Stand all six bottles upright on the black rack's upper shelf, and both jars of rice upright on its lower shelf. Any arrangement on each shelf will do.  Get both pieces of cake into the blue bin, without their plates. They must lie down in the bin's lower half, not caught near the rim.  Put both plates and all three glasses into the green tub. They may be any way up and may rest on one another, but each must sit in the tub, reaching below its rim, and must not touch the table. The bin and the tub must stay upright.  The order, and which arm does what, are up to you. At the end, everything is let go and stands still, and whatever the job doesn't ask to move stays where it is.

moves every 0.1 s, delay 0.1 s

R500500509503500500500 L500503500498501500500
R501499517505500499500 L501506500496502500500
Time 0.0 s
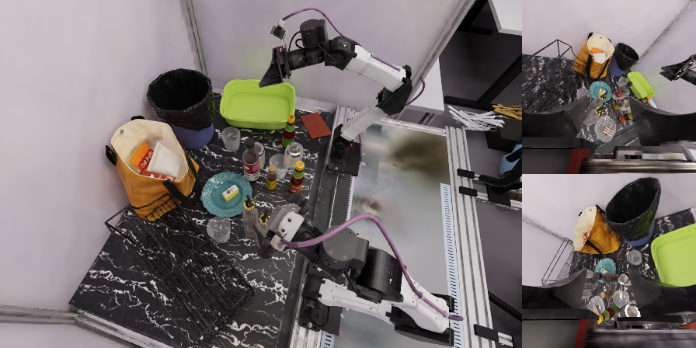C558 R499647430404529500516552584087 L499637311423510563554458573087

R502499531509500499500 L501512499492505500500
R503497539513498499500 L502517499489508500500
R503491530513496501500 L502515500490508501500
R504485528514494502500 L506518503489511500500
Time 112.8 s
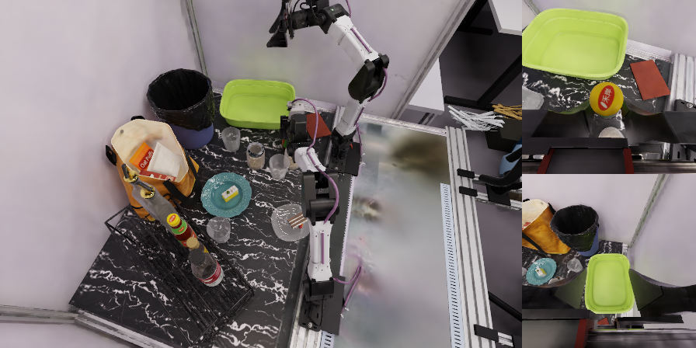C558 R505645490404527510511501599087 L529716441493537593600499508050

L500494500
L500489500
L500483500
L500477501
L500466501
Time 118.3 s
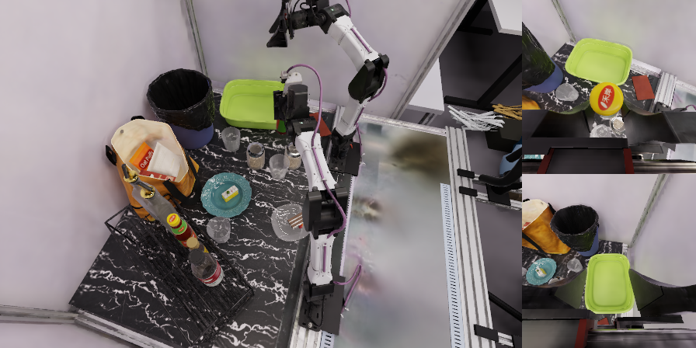C558 R505645490404527510511501599087 L517670427482535592598498519050

L476483456499493499490
L477490455498493499490
L478491454498493499490
L479488453499494499490
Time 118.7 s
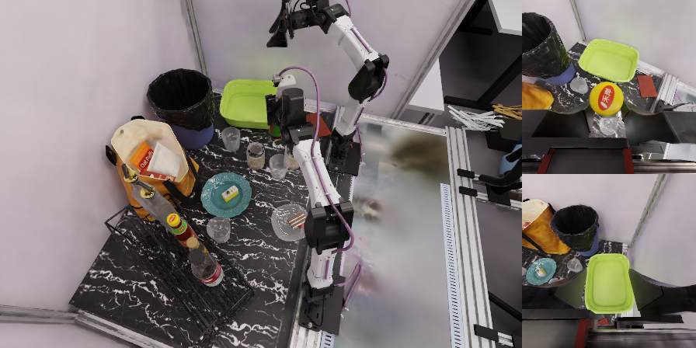C558 R505645490404527510511501599087 L510666414477536590597498526050

L481485453499494499490
L483485453500495499490
L485487453500495499490
L487492453499496499490
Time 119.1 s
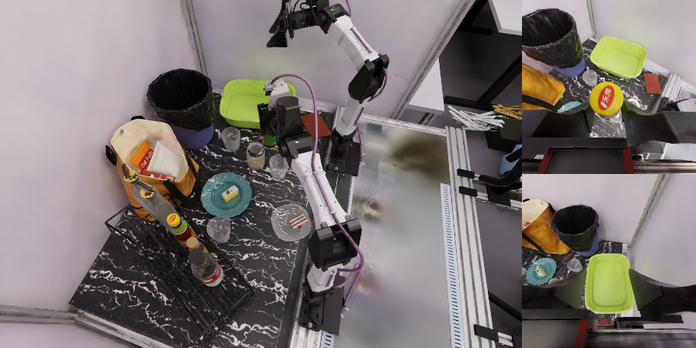C558 R505645490404527510511501599087 L503660400470535589594497533050

L489495453498497499490
L491497454498498498490
L492498454497498498490
L494499455497498498490
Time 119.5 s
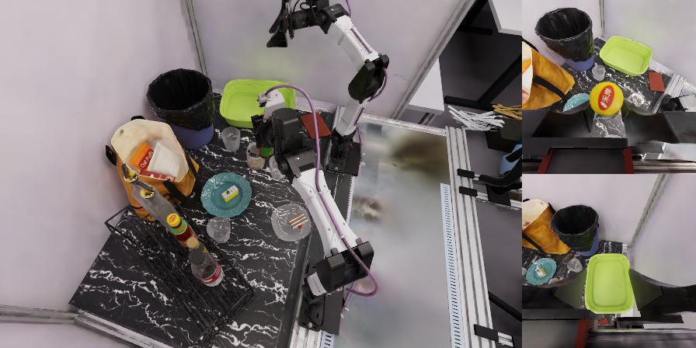C558 R505645490404527510511501599087 L499656385466534587592496538050

L495500455497498499490
L497502455497499499490
L497503455496498499490
L497504455496498499490
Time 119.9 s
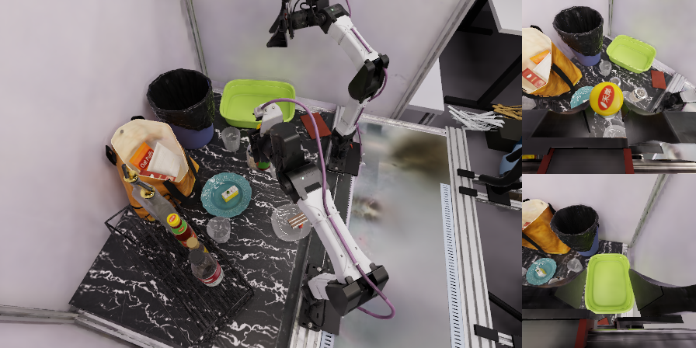C558 R505645490404527510511501599087 L497652368461533586590495543050

L497505456496499499490
L498507456496499499490
L498508457495498499490
L500509458495498499490
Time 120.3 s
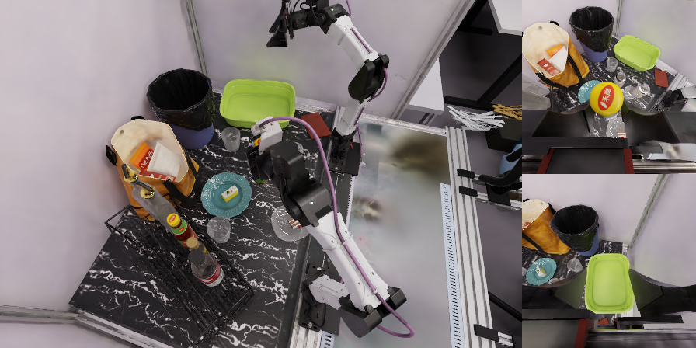C558 R505645490404527510511501599087 L495649354456532584587494548050

L500510459495498499490
L499511459494497499490
L499512459494497498490
L498513460494496498490
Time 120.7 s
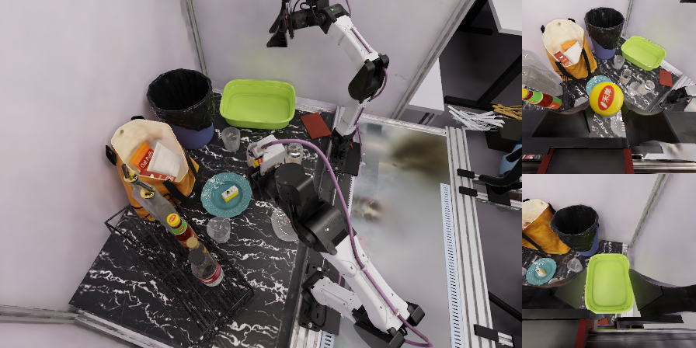C558 R505645490404527510511501599087 L495646339449531580583495555050

L498515460494495498490
L498516461494494497490
L499516476494498497490
L497517477495496496490
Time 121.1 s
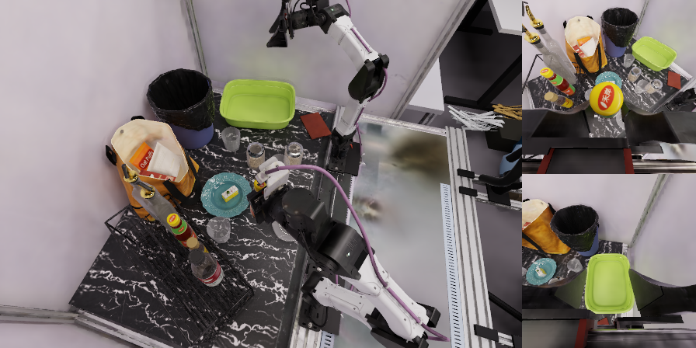C558 R505645490404527510511501599087 L495645323439530573576496565050

L494518475495494496490
L492518468495491495490
L489518462495488496490
L489518463496488496490
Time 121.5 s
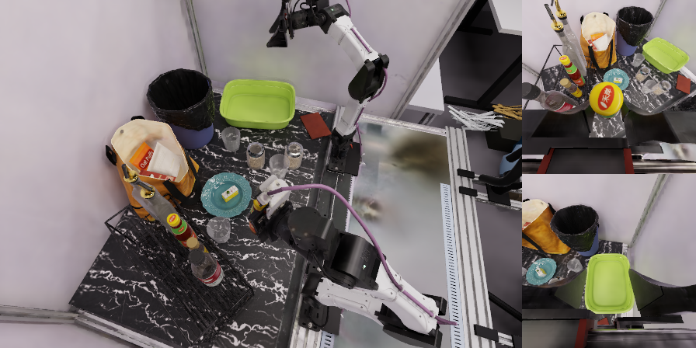C558 R505645490404527510511501599087 L493646312430530564566496575050

L489519472496491496490
L486522472497491495490
L482524472497491494490
L482523474498492494490
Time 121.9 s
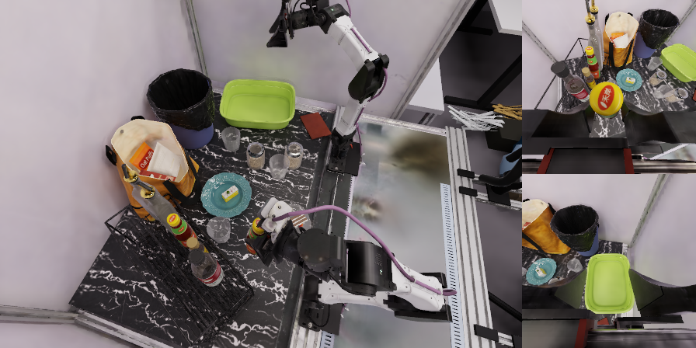C558 R505645490404527510511501599087 L491648298417529548549497587050

L477526474498493494490
L475528476499496494490
L472528475500496495490
L466528475499498497490
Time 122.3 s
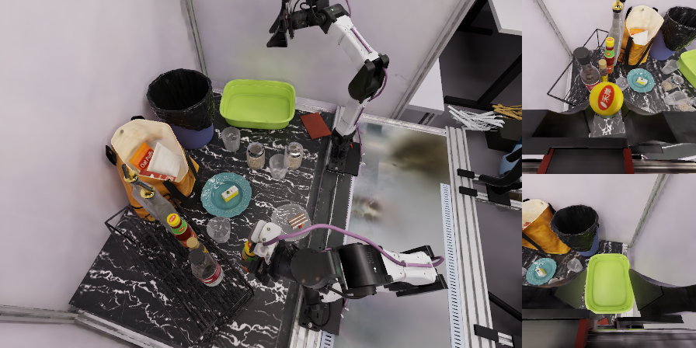C558 R505645490404527510511501599087 L487654289413533537537496593050

L462528478499502498490
L465525484500505498490
L466527487499506498490
L468528490499508499490
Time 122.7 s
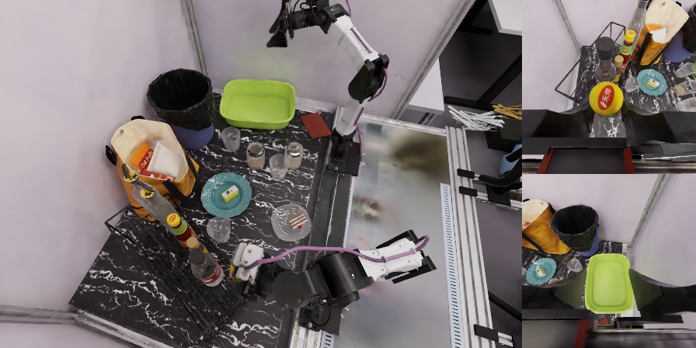C558 R505645490404527510511501599087 L478661281412535532533495594050

L473532494498509500490
L479533496497509500490
L485525500497508501490
L489522502498508501490
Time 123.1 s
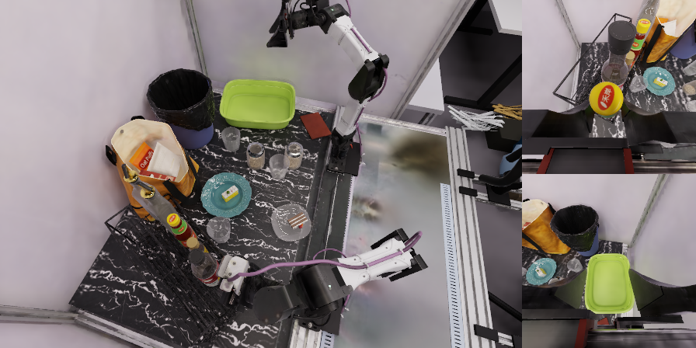C558 R505645490404527510511501599087 L473670279413536534535497594050

L492520503499507501490
L494520504500506500490
L495520504501506499490
L495516503501505499490
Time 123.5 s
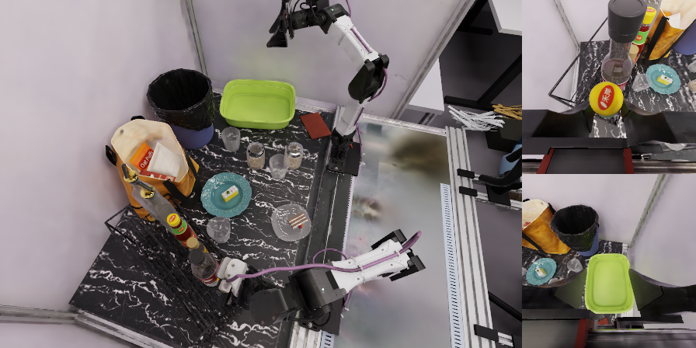C558 R505645490404527510511501599087 L472674279413536535536498593050

L495515503501505499490
L496516503500505499490
L496516503501505499490
L497517504501505499490
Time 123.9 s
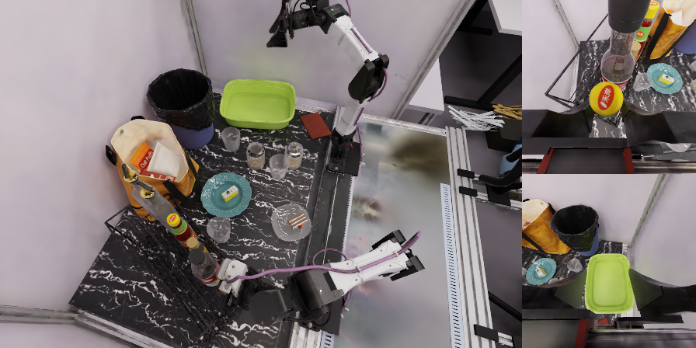C558 R505645490404527510511501599087 L472677279413535535537499593050

L496514504501505499490
L497511504501505498490
L497508504501505498490
L497508504501505498490
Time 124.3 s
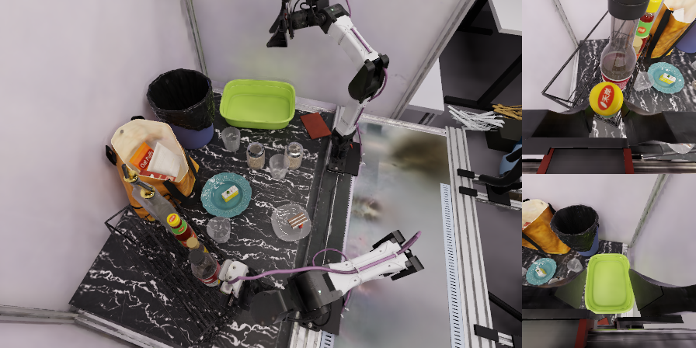C558 R505645490404527510511501599087 L472678279413535535537499593050

L497508504501505498490
L497508504501505498490
L497508503501505498490
L497508502501503498490
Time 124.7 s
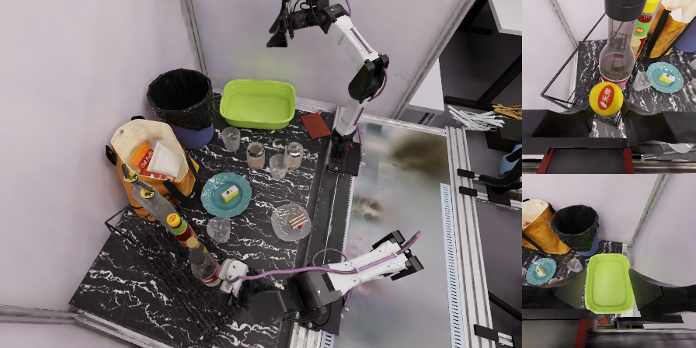C558 R505645490404527510511501599087 L471679279414535538540498592050

L499506501
L500503501
hold
hold
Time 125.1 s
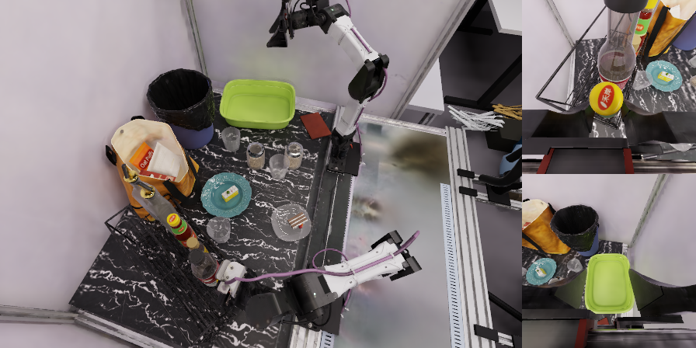C558 R505645490404527510511501599087 L471680279415535539541498591050

R500500500500500500471 L501501500500500499521
R500500500500500500471 L501501500500500499521
R500500500500500500479 L501501500500500499520
L503505499501499497500
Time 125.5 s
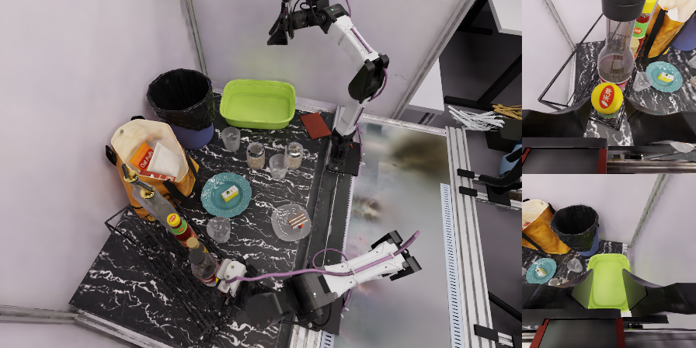C558 R505645490404527510511501599058 L470678280414533540542500591069

L504507499501498496500
L504507499501498495500
L504507499501498495500
R498504494500499498500 L510507496501498496500
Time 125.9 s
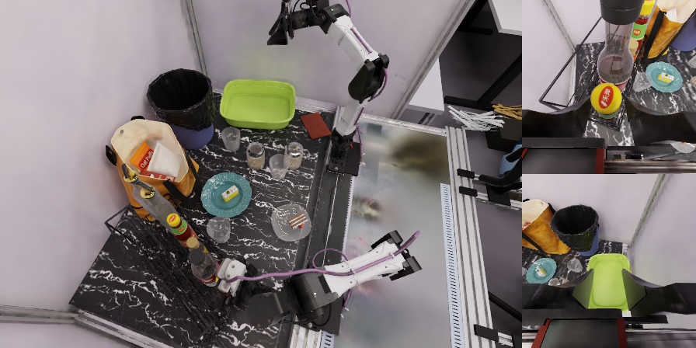C558 R505645490404527510511501599058 L471679280415534540542499591069

R496508488500498497500 L516504492500499497500
R492516477501496494500 L525502487
R489523466501494492500 L532501489
R491521468501495492500 L526499496501503500500
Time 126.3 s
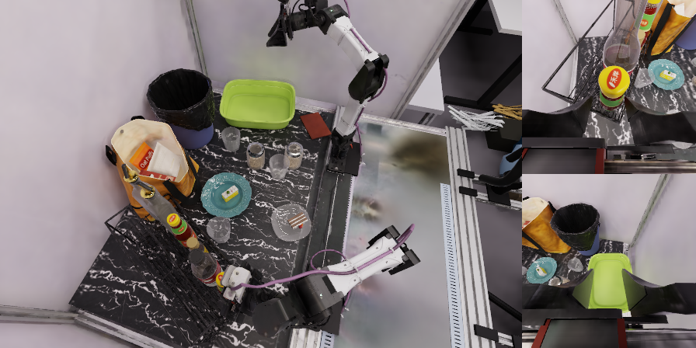C558 R503648486405530507508502600058 L476680274413536535536498593069

R493521467502495492500 L521495503500503502500
R493522468503496492500 L517493506500503503500
R490528462503494490500 L516492504499500504500
R493522470503495492500 L512493502500499503500
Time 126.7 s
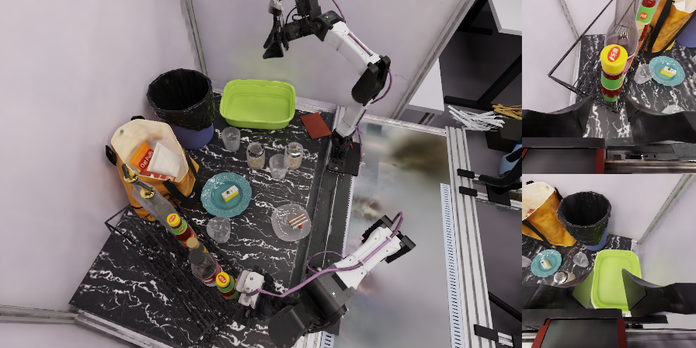C558 R500654475407536501501501600058 L482679273412535533535500594069

R494521472503495492500 L510488503500499503500
R494523472503496491500 L509483504501499503500
R491527464503494490500 L510478501500497504500
R493521470503495492500 L508480503500498504500
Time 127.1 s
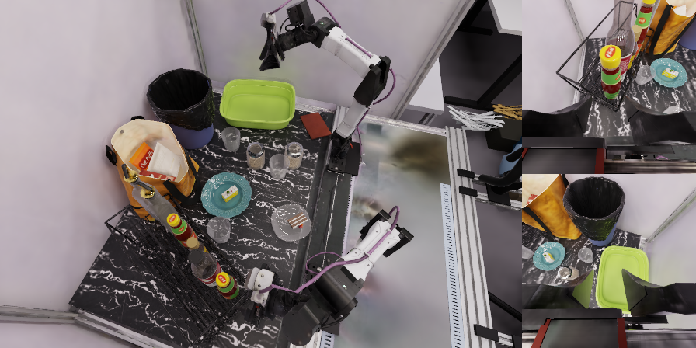C558 R496660466410543495494499600058 L485675272409532528531504595069

R494522472503495492500 L508474506501499504500
R494522472503495492500 L507468509503500503500
R491526464503493490500 L508460510503499504500
R494521471503494492500 L506469508504500503500
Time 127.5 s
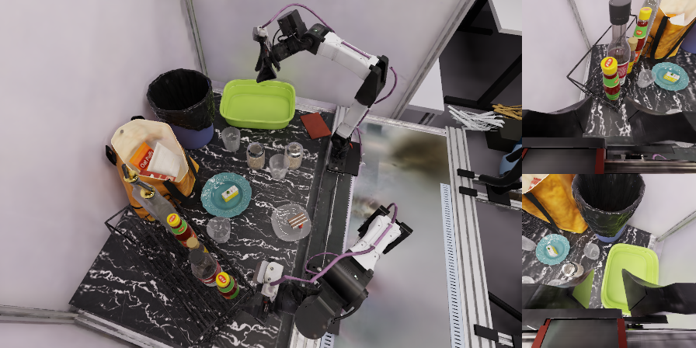C558 R492666456414549490487499599058 L488665273407526525528510595069

R494522472503495492500 L505474510506501501500
R493526473503495491500 L504475512508502500500
R490531465503494489500 L504468515508503501500
R492526473503495491500 L502474513507503501500
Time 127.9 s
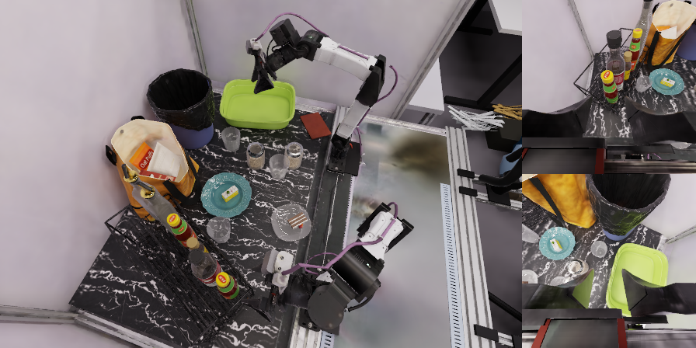C558 R490670447417554485480497598058 L490655275406522524527511596069

R492530475502496490500 L502481516508505500500
R492532475502496489500 L502486518508507499500
R489535466502494488500 L502484519508508500500
R492530472502495489500 L501487515507506500500
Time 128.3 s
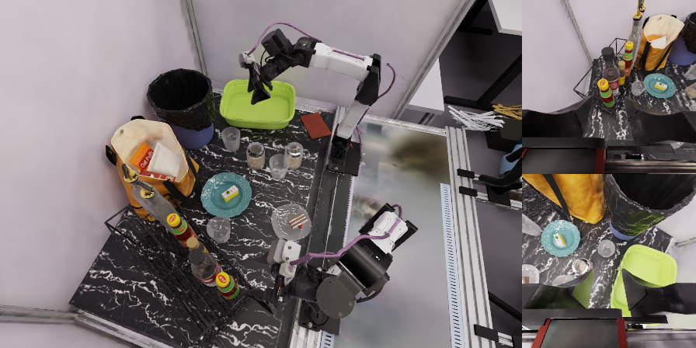C558 R486676438422560481473496596058 L491648280406519529532510594069

R493530473502496489500 L501493516507507500500
R493529473502497489500 L501497517507508500500
R491531466503495489500 L501497520507509501500
R493525472502496491500 L501498515505507501500
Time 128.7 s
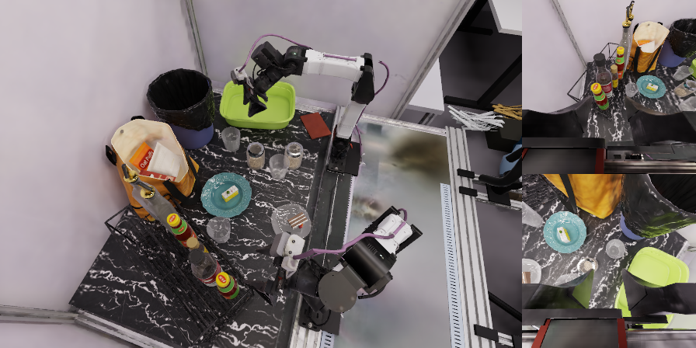C558 R483683428430567477466496594058 L492647284408517536538506592069

R493523473502497491500 L500505517505509501500
R492521473503497491500 L499511517506510501500
R489524466503496491500 L498517522507513500500
R491518472502497492500 L499511518505510501500
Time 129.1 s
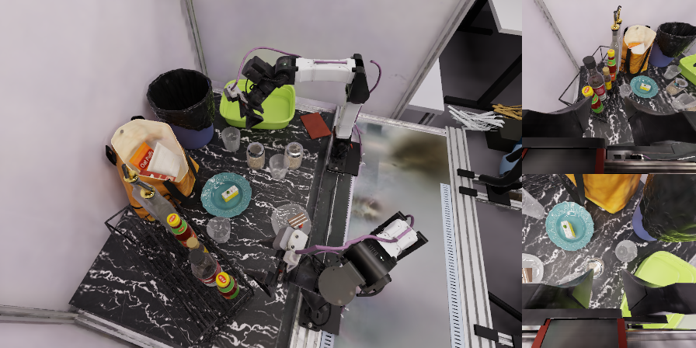C558 R480691419437574474459497591058 L493649290412514545546503589069

R493518473503497493500 L497510517505510501500
R492516472503497493500 L495513515505510501500
R490518465504496493500 L494520517505512500500
R492516470503497493500 L495515513504509500500
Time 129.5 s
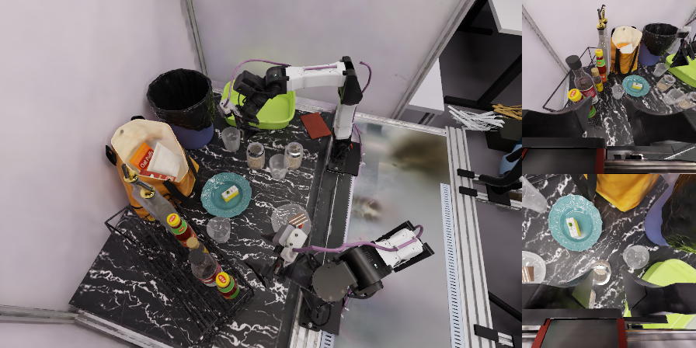C558 R477697410444578473454498589058 L493654295418512556556501583069

R494519472503497492500 L495510512504509500500
R494519472504497492500 L495508512503508501500
R492521466504496492500 L495512513504509500500
R496518471503497493500 L496511511503508499500
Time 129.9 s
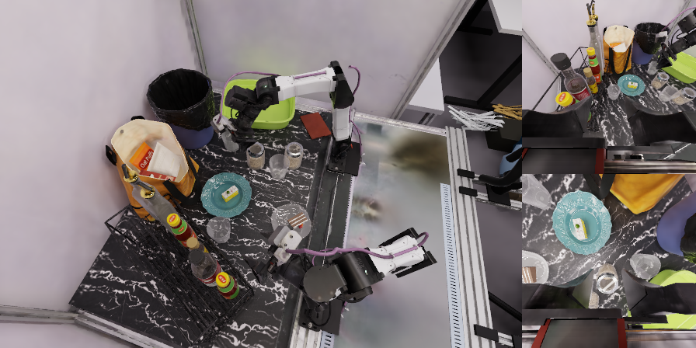C558 R474704399452583472448499585058 L492658299423511563564499577069

R498520470504497493500 L497505506503504500500
R497519471504497493500 L497501504502502500500
R493520465504495493500 L498502503502502499500
R496518471504496494500 L498503503502502499500
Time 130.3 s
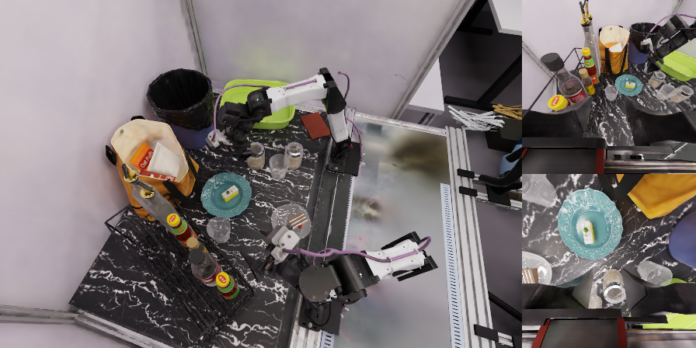C558 R472709391457586471444499583058 L491658300425510565565500576069

R500520474504497493500 L498504501
R502517478504498494500 L498504501
R498513477503498495500 L499502501
R499514477503497495500
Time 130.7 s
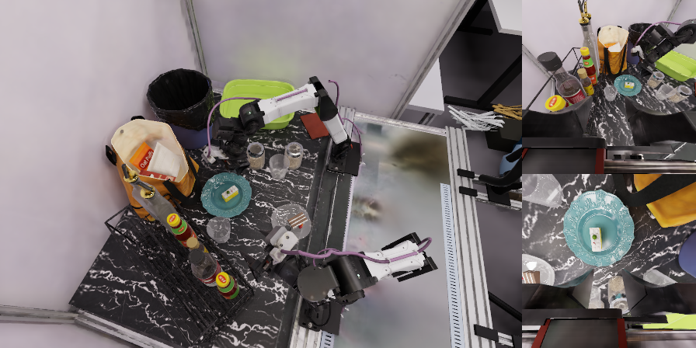C558 R470714383463588472440500580058 L491659300425509566566499575069

R502511484503498496500
R503509488503499496500
R503507490502499497500
R501506489502499497500
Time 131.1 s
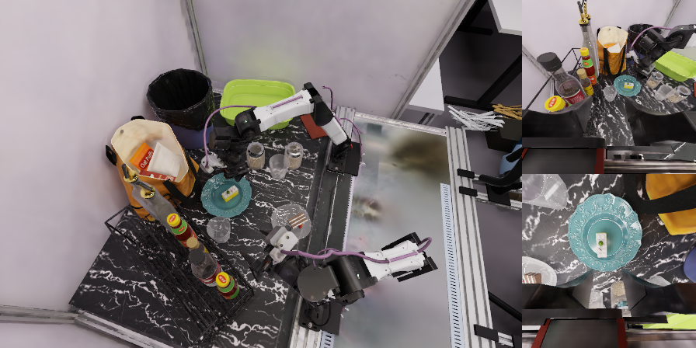C558 R470717379466590472438501578058 L491659300425509566566498575069

R502508488502499497500
R503508488502499497500
R503508489502499497500
R503507489502499497500
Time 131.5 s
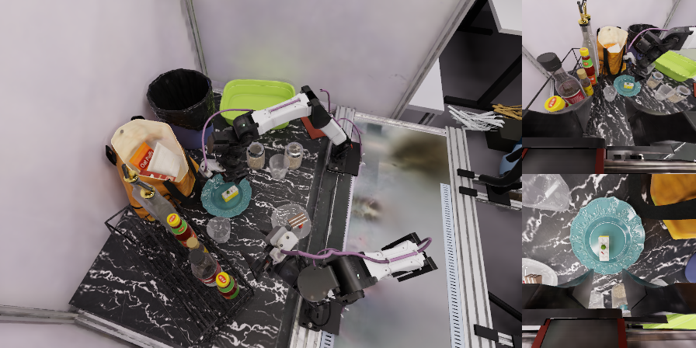C558 R469719376467590472436501577058 L491659300425509566566498575069

R502505492502500498500
R503504494502500498500
R504503496
R504502497
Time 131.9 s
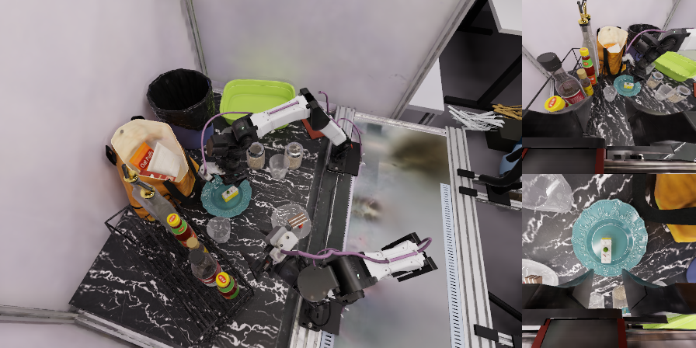C558 R469720375468590472436501577058 L491659300425509566566498575069

R503502497
R503502497
R503502497
R503502498
R502502500
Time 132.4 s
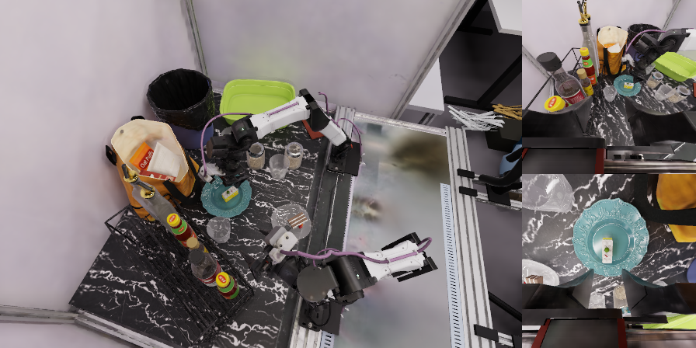C558 R470720374469591473436501577058 L491659300425509566566498575069

hold
hold
hold
hold
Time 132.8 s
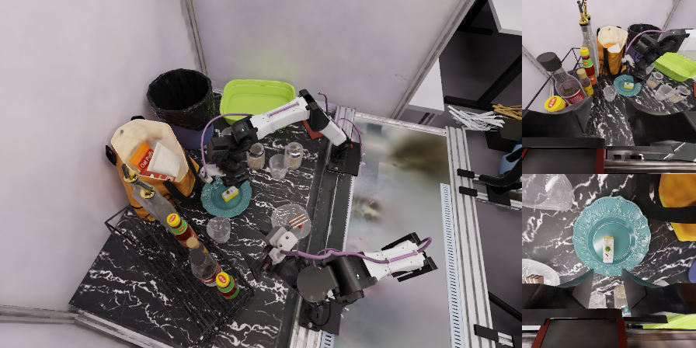C558 R470720374469591473436501577058 L491659300425509566566498575069

R498507499
R496514497
R494527495500501500500
R493535494
R495536494
R496533494
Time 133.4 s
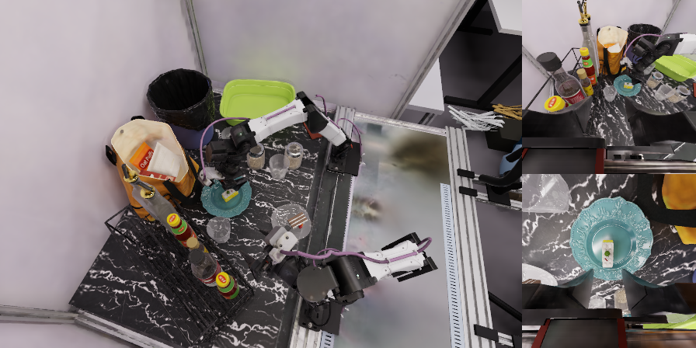C558 R469729373471592474437502577058 L491659300425509566566498575069

R495526494
R494522495
R495520496
R497519496
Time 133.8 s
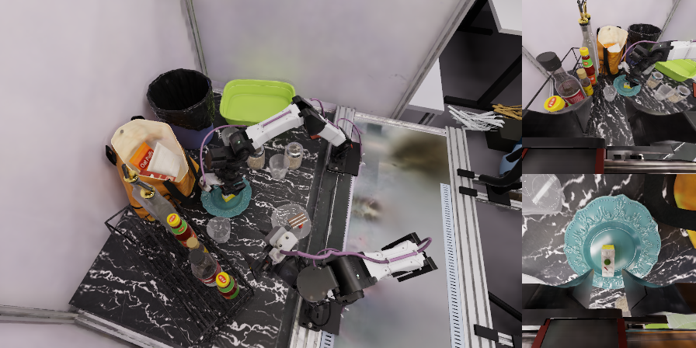C558 R467733372469591473437501578058 L491659300425509566566498575069

R499518497
R500517497
R500517497
R500517498
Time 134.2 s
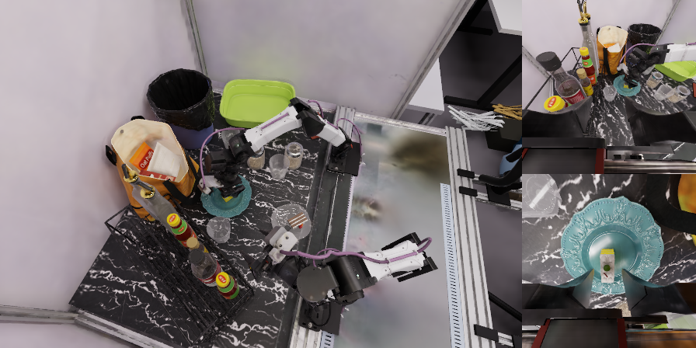C558 R466736371469591473437501578058 L491659300425509566566498575069

R501515498
R502512499
R503510499
R503508499
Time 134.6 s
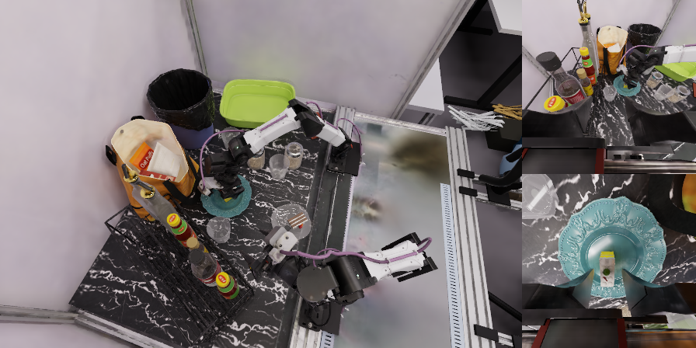C558 R466738371469591473437501578058 L491659300425509566566498575069

R503507499
R500502499
hold
hold
